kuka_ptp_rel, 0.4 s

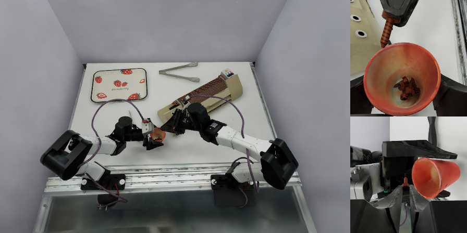R joints 45 72 42 4 -19 63, 205 23 180, 36 83 -44, 11 -50 -86, 11. L joints -32 80 16 45 48 15, 198 40 87, 15 -96 -22, -99 -15 1, 65. Camera -189 -6 958, 50 -3 -86, -1 -100 3

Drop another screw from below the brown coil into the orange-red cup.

R: PTP_REL {A1 -0.02, A2 0.00, A3 -0.27, A4 -1.92, A5 0.29, A6 -0.41}
R: GRIP(0.0)
L: GRIP(40.0)
